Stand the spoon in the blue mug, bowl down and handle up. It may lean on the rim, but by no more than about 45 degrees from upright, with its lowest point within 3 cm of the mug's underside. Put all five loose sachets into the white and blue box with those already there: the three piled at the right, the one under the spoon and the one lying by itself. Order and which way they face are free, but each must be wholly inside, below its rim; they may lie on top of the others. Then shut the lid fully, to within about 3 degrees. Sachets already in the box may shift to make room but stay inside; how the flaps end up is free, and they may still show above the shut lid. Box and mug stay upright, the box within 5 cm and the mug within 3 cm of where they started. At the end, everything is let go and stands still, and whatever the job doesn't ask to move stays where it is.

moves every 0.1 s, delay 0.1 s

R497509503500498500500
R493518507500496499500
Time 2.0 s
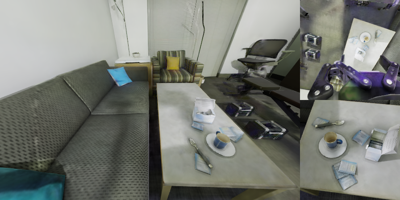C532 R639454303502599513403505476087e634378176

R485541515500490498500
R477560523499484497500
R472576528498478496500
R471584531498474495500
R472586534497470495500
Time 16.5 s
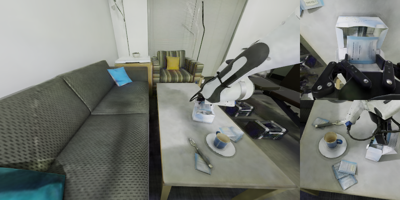C532 R598601390510591540404499526071e594473277

R500499498
hold
hold
R498501499
R498501499
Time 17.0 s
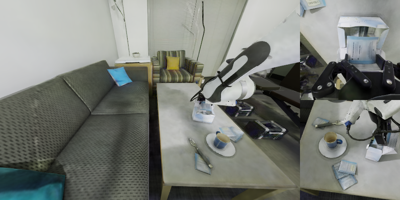C532 R599601389511591540403500526071e594472277

hold
hold
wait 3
R500505499
R499510497
R498516494500501500490
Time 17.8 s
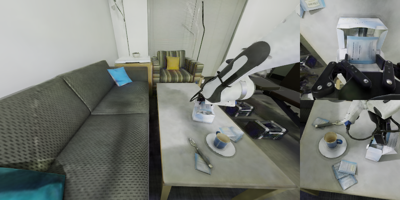C532 R598602389510591539403500526071e594472277

R498522493
R498523494
R498523495
R497518500
R497512504
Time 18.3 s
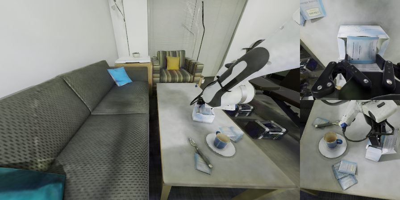C532 R598606385511592537404500527071e594474276

R497511504
R497511504
R497511504503500500516
R497511504503500500516
R497511504503500500516
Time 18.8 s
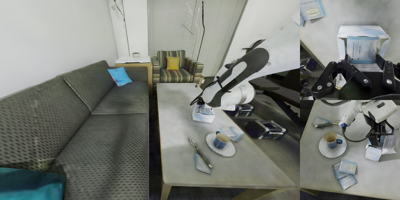C532 R598607385510592537404500528080e594475276

R498507505503500500508
R499501508
R500496508
R500494506
R501494503
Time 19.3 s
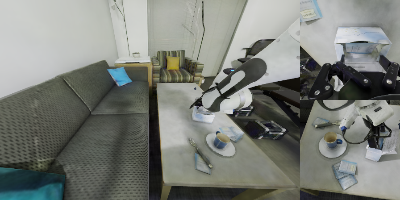C532 R597610386511591540404499527087e595480275

R501496500
R502498498
R501499497
R501499497
R501499497
R501499497
R501499497
R501499498
R501498498
R500498499
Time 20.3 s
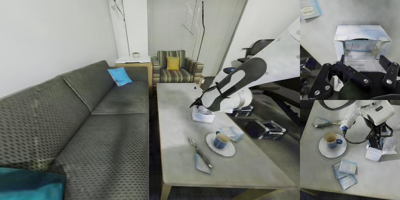C532 R598609386511591540404499527087e595479275

R499499499
R498500499
R498501498
R499501499
hold
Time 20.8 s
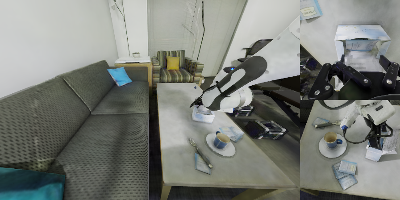C532 R597609386511591540404499528087e594478275

hold
hold
R499494495502499499460
R498488489505499498460
R496483479507499497460
R493481470508499496460
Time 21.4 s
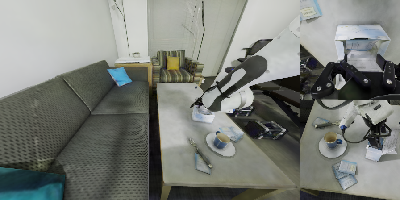C532 R597607385511589544404498529065e592476275

R491486462505499496460
R491491458502499497460
R495500467500499498460
R500506478500499498464
R505508494500499498474
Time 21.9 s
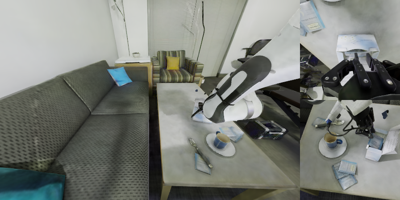C532 R593606373513587548404498528016e585470272

R508508505501499498484
R508505514501499499494
R508505519
R508506523
R507508525
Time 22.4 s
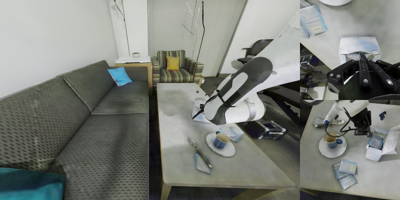C532 R595606373513587547404499529000e585471272

R505512523
R504516520
R502518517
R502520516
R501517514
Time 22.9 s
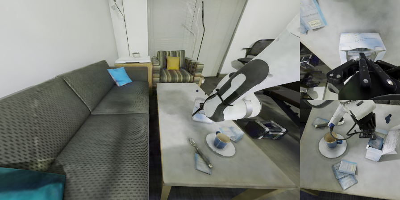C532 R596608377514587547404500528000e587474273

R500513512
R499511509
R499510507
R499500505
R499490503
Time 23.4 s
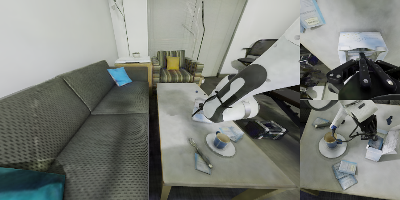C532 R596609379513587548404500528000e588476273

R498481502500500500540
R497473500500500500540
R497475500500499500540
R496480499500499500540
R495486498500498500531
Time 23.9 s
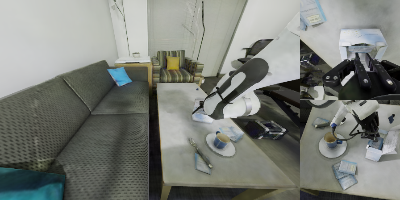C532 R597605380514587548404499530030e587473273

R496491497500497499522
R496493498500497499513
R496493499501497499500
R496494501
R497495501
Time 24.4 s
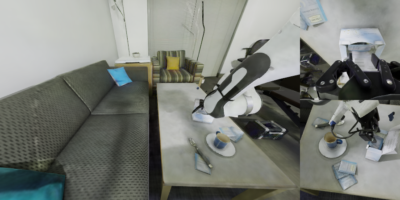C532 R596603379513587548404499528052e587470273

R499497501
hold
hold
hold
hold
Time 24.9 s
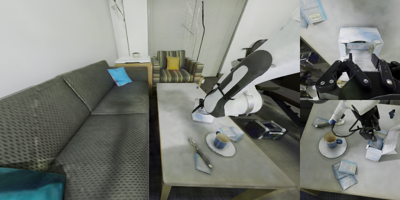C532 R596602379513587548404500527052e587469274

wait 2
R498503495500500500460
R497505490500500500460
R495508483500500500460
R494510478500500500460
R495512481500500500470
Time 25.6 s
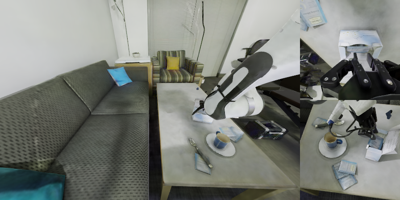C532 R595604375513587548404499527020e586469273

R497514485500500499480
R499514492500500499490
R501515497
R502513500
R502510503
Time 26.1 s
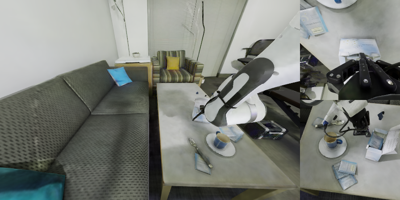C532 R594608370513587547404500526000e585470272

R501507508
R501505513
R502505516
R504506518
R504507518
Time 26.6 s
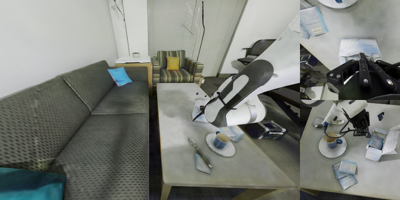C532 R594608372513587548403500526000e585471272

R504508517
R503509514
R502509511
R501509508
R501509507
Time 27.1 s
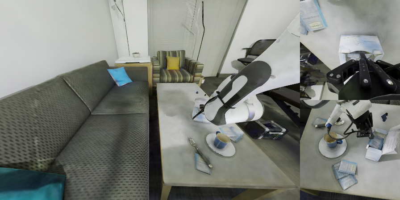C532 R595608375513587548403500525000e586473272

R501508506
R500506507
R498504506
R497501505
R497500503
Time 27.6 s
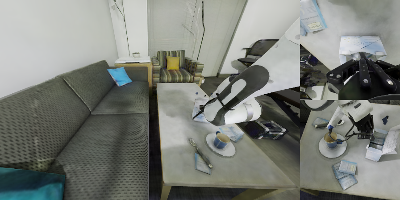C532 R596610376513587548404500527000e587476272

R498498501
hold
R501498499
R501499498
R501499498
R501499498
R501499498
R501499498
R501499498
R501499498
R499490493
R498482489
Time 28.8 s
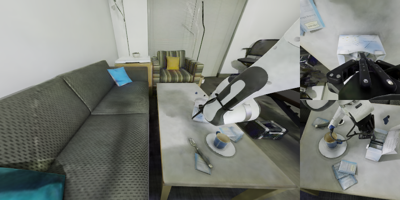C532 R595610377513587548404500527000e587475272

R500468484498507502500
R503455481497513505500
R517466474494524508540
R530482466491533511540
R539498462488538513540
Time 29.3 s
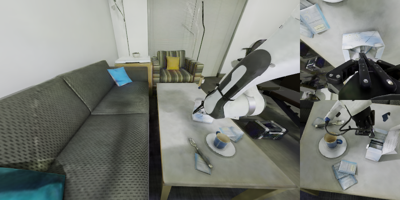C532 R599602372516589542411495545012e584466272

R544506463488541513540
R543509466489542513540
R540509470490542513540
R538509472490542514540
R537509474490542515539
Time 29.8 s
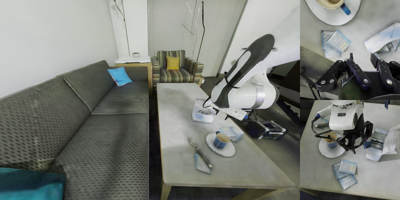C532 R615606359518596519447493585058e586461274

R536512475490543515529
R534515477490543515520
R526523484491539514511
R517530491492536513500
R507531499495526510500
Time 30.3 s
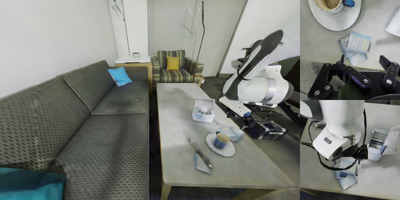C532 R628612349507600499497501600087e594462278

R501532504497518507500
R497526505499510504500
R495519506501505503500
R494513507501503502500
R495508507501502502500
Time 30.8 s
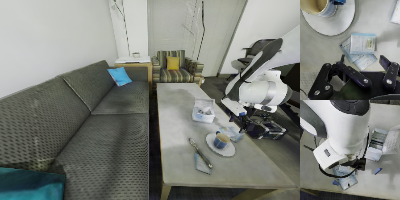C532 R629618348502600495512505599087e600467280

R497506508
R498505506
R500505505
R501505503
R501503501
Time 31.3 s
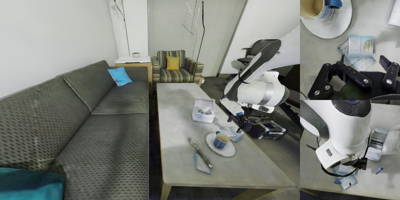C532 R628620350501600496513504599087e600468280

hold
hold
hold
hold
hold
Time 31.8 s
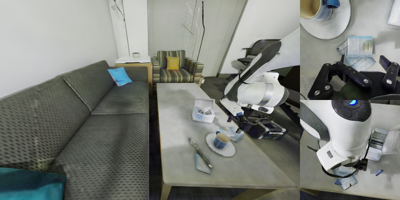C532 R628620350500600496514504599087e602469280

R501499499
R501499499
hold
hold
hold
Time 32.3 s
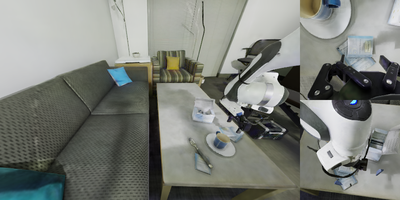C532 R629620350500600496513504599087e601470280

R502507499500499497500
R503514499499499494500
R504522499499498492500
R504528500500497491500
R504528501500497493500
R504526503501498495500
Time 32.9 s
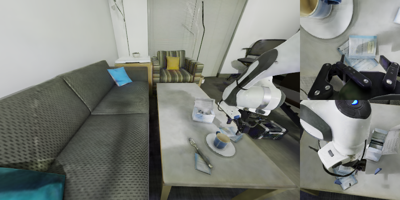C532 R629626348506600494512506599087e601474279

R504518505501499497500e508520497
R504510507e508512499
R503505508
R501502508
R501502507
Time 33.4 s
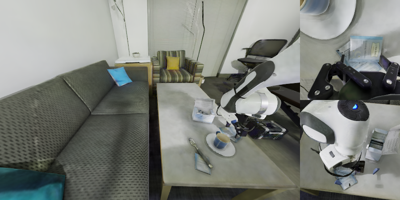C532 R630629349510599493511506599087e601479278

R500503505
R500503502
R500503501
hold
hold
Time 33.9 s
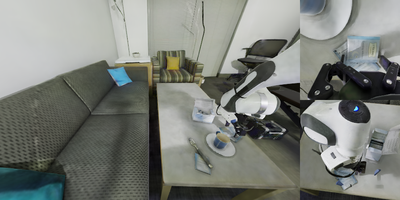C532 R630630350509599494512505599087e602480278

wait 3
R500501500
R501503499
R501503499
R501503499
R501502500
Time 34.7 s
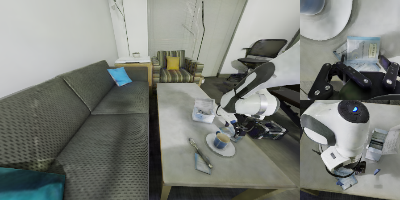C532 R630631350509599495511504599087e603480278

hold
R500500501500500499474
R500499501500500499474
R500498500500500499476e504495503
R501498500501500499486e505494504
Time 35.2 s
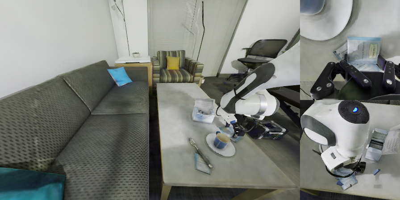C532 R630631350510599495511504599073e603480278

R500490499500500500489
R500481499501501501489
R500462497502495500489
R499444494502488498490
R490430499502476495490
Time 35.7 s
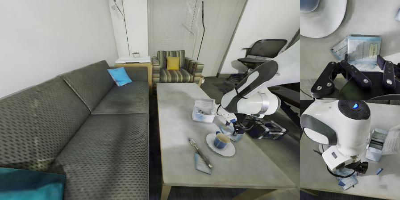C532 R632626354512599500508499600072e602476279

R481423503503466492490
R468432513503460490490
R461446520504457489490e469456492
R460459526504456488490e475474491
R464468531505456487490
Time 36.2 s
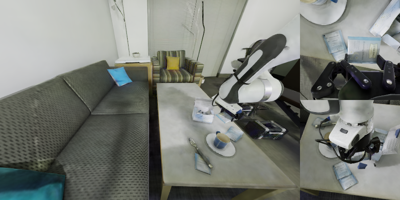C532 R620606366519597517462492592072e594462279

R467472536506456487490
R467473542506455486490
R465474549507455486490
R463476554507455486490
R469495546507459487490
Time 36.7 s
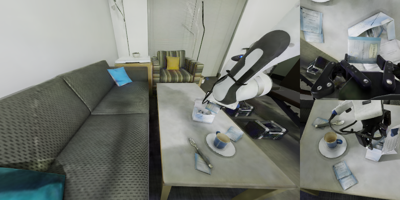C532 R605595383518591537419493559072e592463277

R476514538507463488490
R488526523505473491490
R496532513504481494490
R499524507502488497490
R498513506501492498490
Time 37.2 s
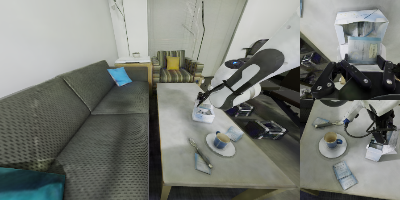C532 R600601391514587547405498532072e595472277

R496503506500494499490
R496498506500495499490
R496497504500496499490
R498499501499497498490
R499501499499498499490
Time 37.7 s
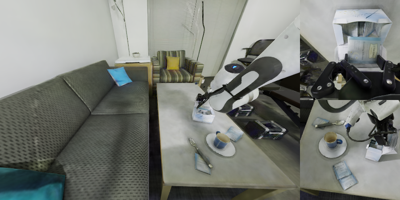C532 R599602393513586549404498528072e597476277

R500501498
R500502498
R501501499
hold
hold
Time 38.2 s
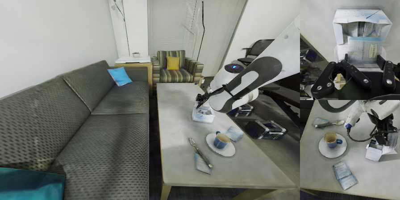C532 R599602393513586549404499527072e597476277

hold
hold
hold
hold
hold
R499504496
